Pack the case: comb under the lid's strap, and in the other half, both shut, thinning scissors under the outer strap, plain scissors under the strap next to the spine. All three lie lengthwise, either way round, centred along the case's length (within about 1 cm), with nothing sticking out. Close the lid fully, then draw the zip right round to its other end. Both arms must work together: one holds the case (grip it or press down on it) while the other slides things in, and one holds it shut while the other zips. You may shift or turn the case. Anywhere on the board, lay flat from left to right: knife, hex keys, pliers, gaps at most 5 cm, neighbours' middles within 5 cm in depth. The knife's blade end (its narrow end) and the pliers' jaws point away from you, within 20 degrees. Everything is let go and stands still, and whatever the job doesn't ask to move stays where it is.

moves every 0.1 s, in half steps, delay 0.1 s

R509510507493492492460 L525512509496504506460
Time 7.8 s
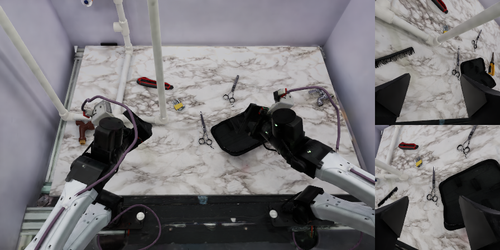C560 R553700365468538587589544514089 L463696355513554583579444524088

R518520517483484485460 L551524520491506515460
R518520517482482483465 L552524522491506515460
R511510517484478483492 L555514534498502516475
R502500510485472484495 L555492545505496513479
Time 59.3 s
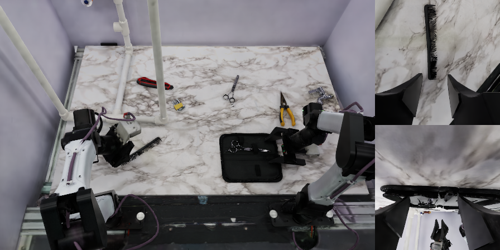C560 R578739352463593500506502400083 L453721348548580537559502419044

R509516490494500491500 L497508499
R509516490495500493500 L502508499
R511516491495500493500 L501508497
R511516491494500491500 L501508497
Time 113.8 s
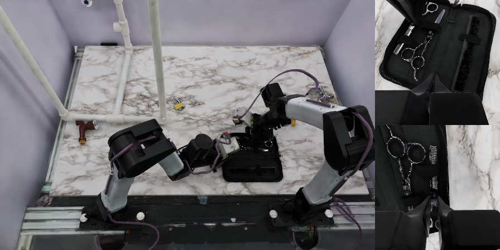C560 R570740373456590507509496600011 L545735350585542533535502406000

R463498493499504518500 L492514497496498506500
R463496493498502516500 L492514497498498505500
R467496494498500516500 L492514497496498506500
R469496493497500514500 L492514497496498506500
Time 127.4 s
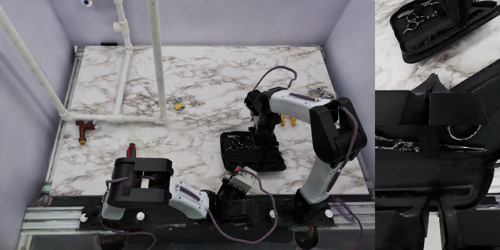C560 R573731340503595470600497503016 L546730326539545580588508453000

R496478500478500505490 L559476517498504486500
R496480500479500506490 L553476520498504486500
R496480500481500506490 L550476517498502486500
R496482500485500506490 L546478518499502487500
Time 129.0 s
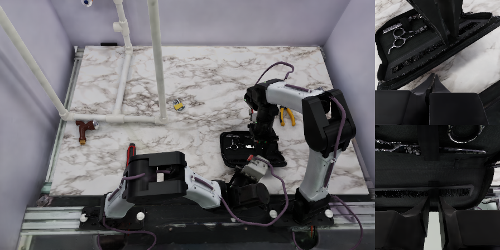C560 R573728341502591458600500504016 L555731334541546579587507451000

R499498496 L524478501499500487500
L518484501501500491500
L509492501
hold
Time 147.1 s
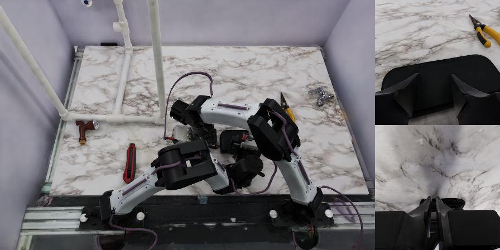C560 R533740365514599503498497600009 L558729367520514597598498480055

R501496471497494503492 L501520493496504506500
R504496466497496503492 L501520493496504506500
R503496464 L501520493496504506500
R502496462 L501520493496504506500
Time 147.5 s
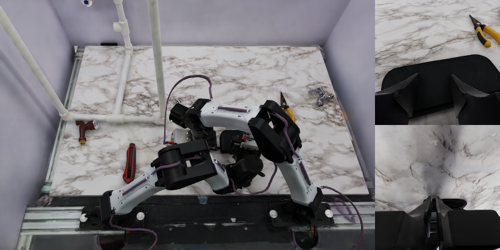C560 R532740363514599505496496600009 L558729367520514597598498480055

R502496467495500504492 L501520493496504506500
R503496471494502502492 L501520493496504506500
R503496475493504503492 L501520493496504506500
R503496475493504503492 L501520493496504506500
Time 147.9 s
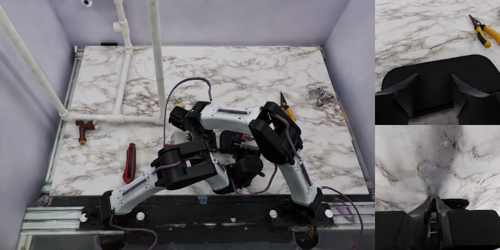C560 R532740362514599505494495600009 L558729367520514597598498480055

R503496475493504503492 L501520493496504506500
R503496475493504503492 L501520493496504506500
R504496477493504503492 L501520493496504506500
R503496480493504503492 L501520493496504506500
R502498484494502502492 L500520494496504506500
R502498488 L500520496496504506500
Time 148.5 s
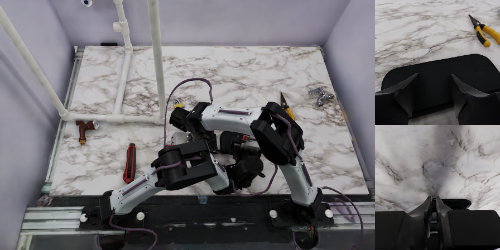C560 R532740360512599504495497600009 L558729366520514597598499480055

R501498493 L499520498496504506500
R500498496 L499520498496504506500
L499520498496504506500
L498520501496504506500
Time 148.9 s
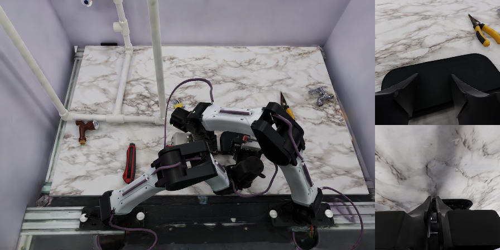C560 R532740359512599503496497600009 L558729366520514597598499480055

R501498497499500498516 L498520501496504506500
R502498499499500498516 L499520498496504506500
R502498499499500498514 L497520499496504506500
R500500517506498500500 L498520501496504506500
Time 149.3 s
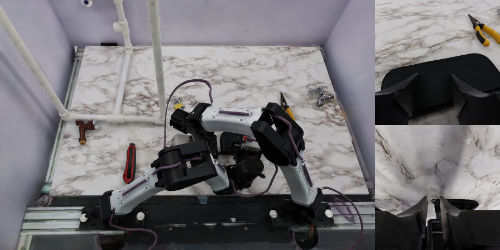C560 R532740356512599499497502600023 L558729366520514597598499480055

R502500525511498500500 L498520501496504506500
R500500528511498500500 L500520500496504506500
R500500526509498501500 L498520501496504506500
R498490522507498501500 L498520501496504506500
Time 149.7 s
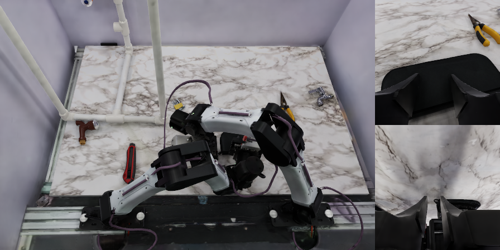C560 R533740356513599499497502600024 L558729366520514597598499480055

R495480515505496502500 L497520499496504506500
R493462514 L497520499496504506500
R488444513 L498520501496504506500
R487430520 L498520501496504506500
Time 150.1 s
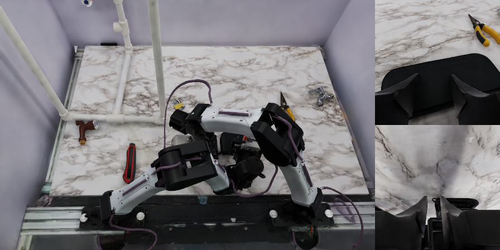C560 R532739357513599500496501600024 L558729366520514597598499480055

R490424523503500503500 L498520501496504506500
R502436547502508510500 L500514500497502503500
R512448568500516517500 L500508500
R518462572499518520500 L500506500498502501500
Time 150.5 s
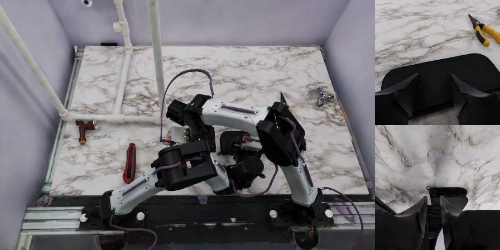C560 R530730361509600502498498600024 L558729366520514597598499480055

R521466578500520526500 L500500500500500500500
R514468576499518530500 L500494500501498497500
R508470572500516532500 L500492500
R514466568505524533500 L500480500504496494500
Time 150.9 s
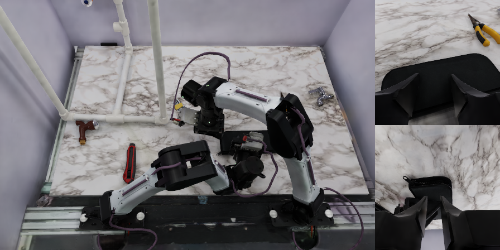C560 R537727372503600501511499599024 L558729366520514597598499480055

R524462564508532531500 L500468500507494491500
R539460553509540529500 L501444502507494491500
R552462544509546527500 L500420504506494489500
R564474537508550525500 L482408520500484489500
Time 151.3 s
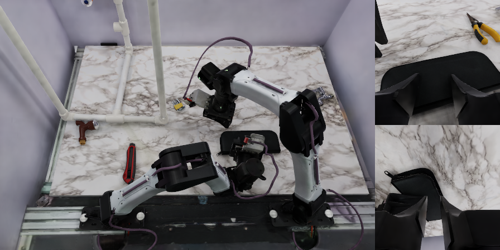C560 R545723380492600505527498596024 L558730364521513597598500479055

R568484535508552525500 L464398534494474490500
R567490538510552524500 L440402550487462488500
R565494543514552524500 L423406566482450483500
R536496535513536521500 L439412561489456478500
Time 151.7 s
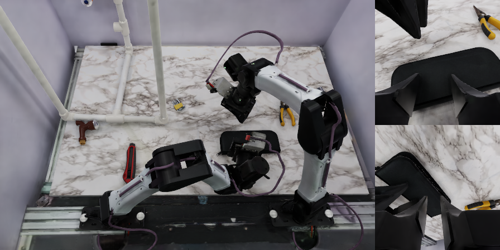C560 R560721383488599510551498586024 L555728364515522597598507484055

R536496537515536520500 L430418567489452478500
R541494542515538520500 L422426564488450481500
R557496546517546521500 L414422569487444479500
R572494551519552520500 L409412573487440477500
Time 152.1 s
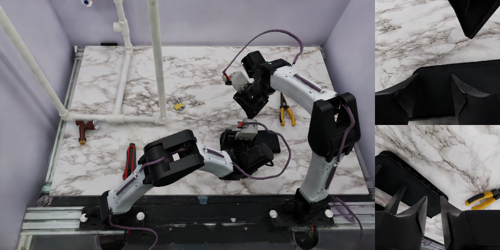C560 R569721385485597517567497575024 L546729370497534594600508501055

R576494554521552520500 L400416577486438476500
R571492553523550519500 L397424572485440478500
R539494544519534516500 L423438550493456481500
R542494546520536513500 L425454545490458485500
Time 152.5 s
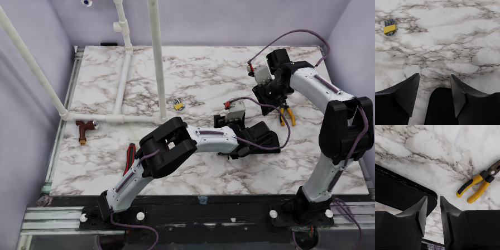C560 R583721389487595527584496554024 L534722380474545586596504527055

R548494550520538513500 L424468546487458484500
R565498554524546512500 L422466557485454480500
R581500556526552511500 L410460566485448478500
R583506557528552510500 L405456570486446476500
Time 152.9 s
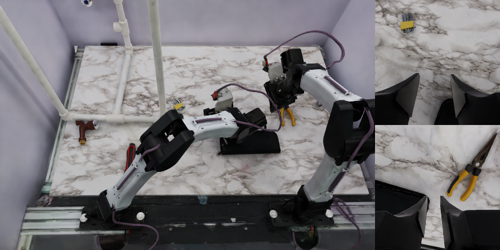C560 R592722392489593535593497537024 L525723384461555574590505544055

R580508560529552508500 L410460564486448476500
R571506560528546506500 L414466559486450476500
R564504556527542502500 L418470554486452476500
R543502547522528502500 L440468544494464479500
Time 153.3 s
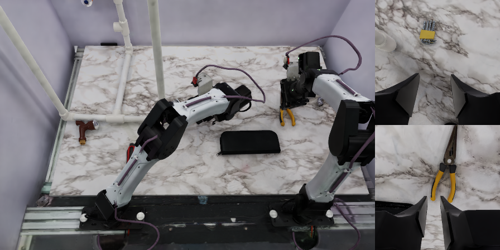C560 R604725395496590544599497514024 L512723393449566555577505564055

R524500538518518501500 L447470539497468482500
R510500530513510501500 L455468538500472483500
R506500526511506500500 L463468543503472481500
R506502521509506501500 L461468544504474483500
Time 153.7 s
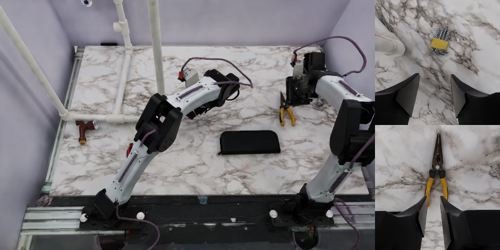C560 R607725397500588548600497506024 L504725396446574541566508575055

R506502519507504501500 L459466542507476484500
R504504516507504501500 L464464540507480486500
R504504511 L473462539510484487500
R502506506 L477462539512486487500
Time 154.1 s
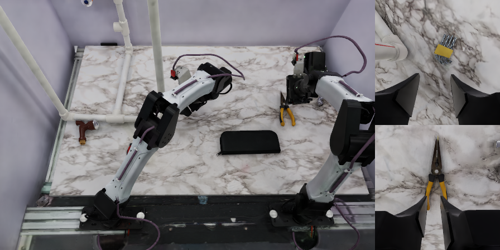C560 R607725399501586551600497504024 L500726398445578532559509580055

R501504502 L475464540513486488500
R500506500 L473464541513484488500
R501506497 L475462540513486490500
R501506497 L481460538514490492500
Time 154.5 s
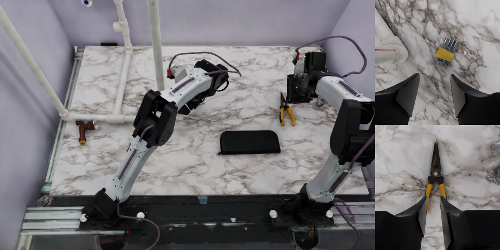C560 R607725400501585553600497503024 L498727399446580528555509583055

R499504498 L483458533515492494500
L487456533517494493500
L488456535517494493500
L488456535517494493500
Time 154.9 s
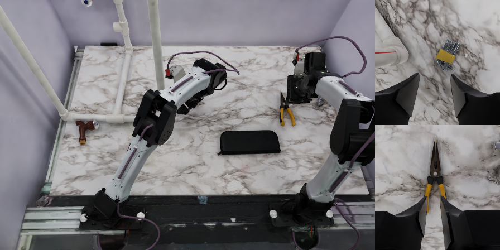C560 R608725400501585552600497503024 L497727399446580526554509584055

L489458532517494493500
L490466523514496497500
L495472515510498498500
L502474510510500498500
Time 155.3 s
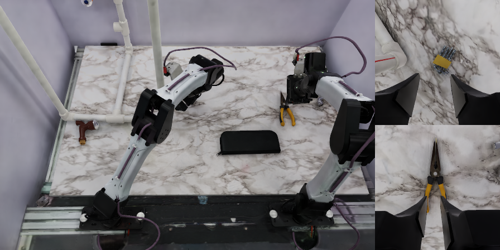C560 R608725400501585552600497503024 L495725402447580526551506586055

L504474509510502498500
L503478507508502499500
L502484506
hold
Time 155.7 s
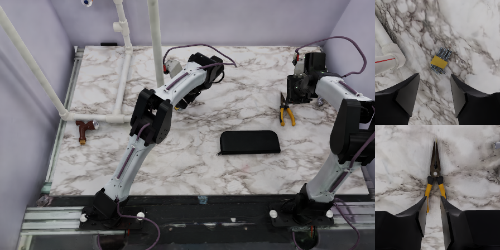C560 R608725400501585552600497503024 L496722403448580530551502586055

L497508499
L499510498
L499510498
L499510496
L499510496
L499510496
L499510496
L499510496
L499510496
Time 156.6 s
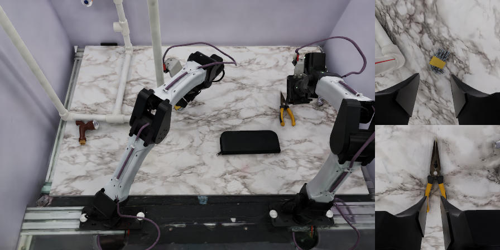C560 R608725400501586552600497503024 L496721404448580531552500586055

R501498502500500500536 L495534509496500501512
R500498500500500500536 L489558520496502501512
R501522513500500500526 L490572523496502501509
R501538523 L489578522
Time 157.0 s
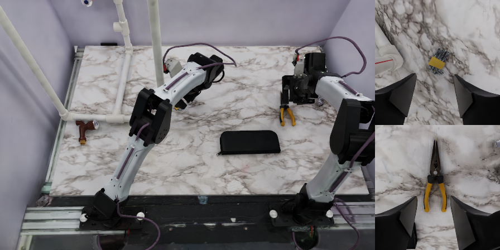C560 R608726399501586551600497503059 L495723405448580531552500585066

R503544529 L495566519
R502540532 L498552512
R503526533510500498500 L503542507
R503518533512500497500 L501538504
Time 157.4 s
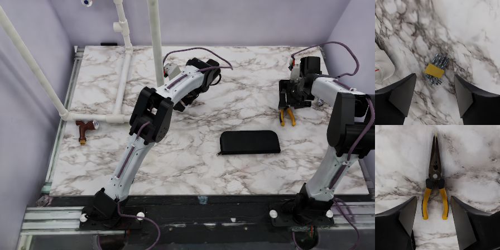C560 R608734400500588547600498503060 L494731407448580531552501585066

R502516527510502498500 L499534503
R503516518508502499500 L498534501
R503516514508502499500 L497534499
R504518511508502499500 L497534499
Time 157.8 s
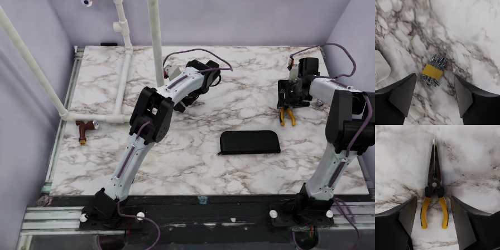C560 R608736403501587549600498503060 L495732407449580532552500585066

R502520506 L497532497
R501524504 L497530497
R501522504 L497528497
R502518506 L497524497
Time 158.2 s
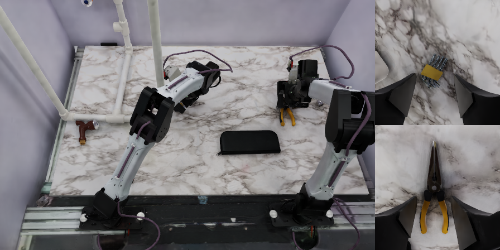C560 R608739403501587550600498503060 L495734408449580532552500585066

R501512504 L497524497
R501508504 L497522497
R501506502 L497520497
R503506501 L497514497
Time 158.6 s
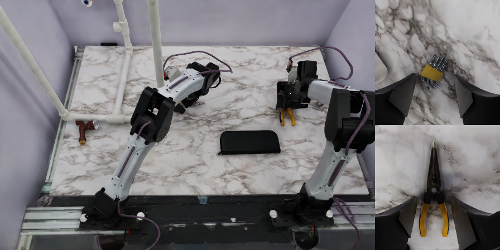C560 R608740404501586551600497503060 L495736407448580531552501585066

R503506501 L497504499
R503506501
hold
hold
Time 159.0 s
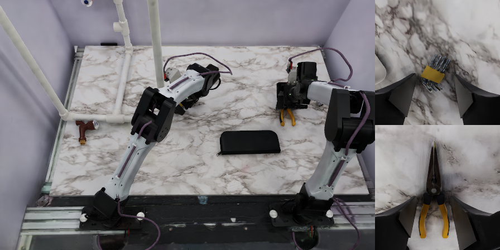C560 R608741404501586551600497503060 L494737407448580530553502585066

hold
hold
hold
hold
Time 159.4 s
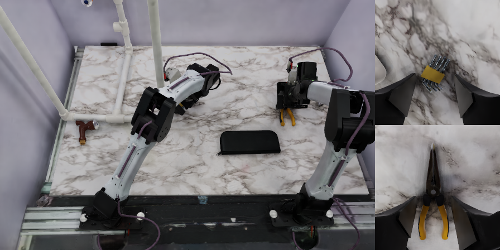C560 R608740404501585552600497502060 L494737407448580530553502585066

R500500500500500500492 L500498500500500500492
R499498503502502499492 L500498500500500500492
R499498503502500499484 L499498498500500500484
R499498503502500499484 L499498496500500500484
R499498503503500501484 L499498496500500500484
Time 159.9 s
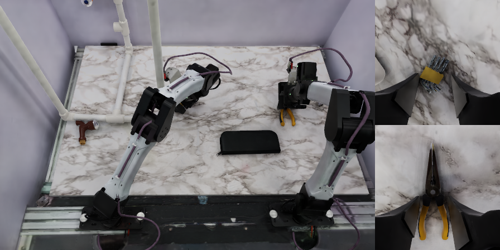C560 R608741404502585552600497501045 L494737408448579531553502585052

R499496503503500501484 L500500496497500499484
R498496501500500500484 L503498497497500499484
R498498501500500500492 L503498497497500499484
R498498501500500500492 L503498497497500499492
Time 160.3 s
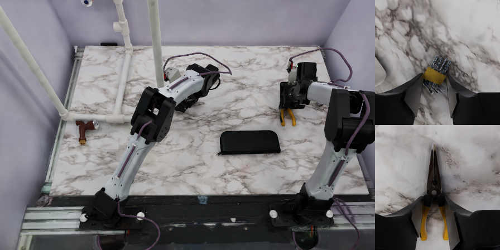C560 R608741405502585553600497501036 L494737408447579531553501585040

R498496501500500500492 L503498497497500499492
L503498497497500499492
L503498497
L503498497
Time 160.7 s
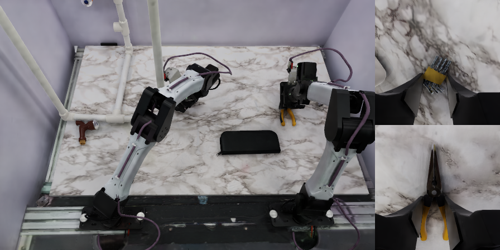C560 R608741405502585553600497501036 L494737407447579531553502585040

hold
L503500503
L504500505
L503500507
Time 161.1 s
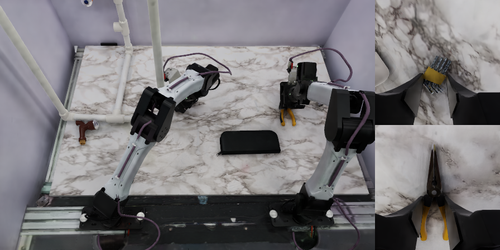C560 R608741405502585553600497501036 L494737406447580529553504585040

L503500507
L503500507
L503500507
L500500506
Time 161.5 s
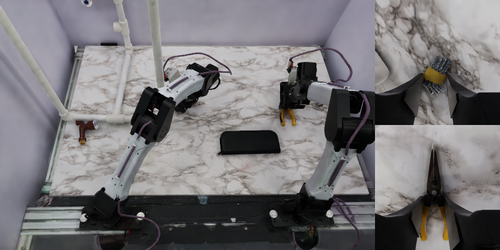C560 R608741405502585553600497501036 L494737407448580529553503585040

L500500504
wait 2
R499488496 L501490502
R500478494 L502482499
R499456487 L504460494
R499434481 L505440491
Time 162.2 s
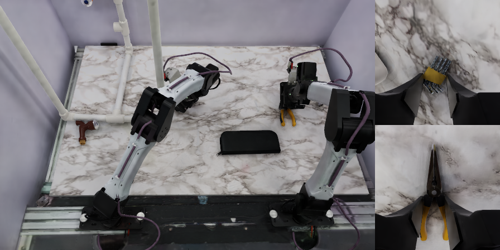C560 R608741403502586551600497501036 L494736407448580530553503585040

R490414480 L506426478
R483400485511498500490 L510420466
R459406484511498500490 L517434441501506504490
R441422481509500501490 L528438424504512505490
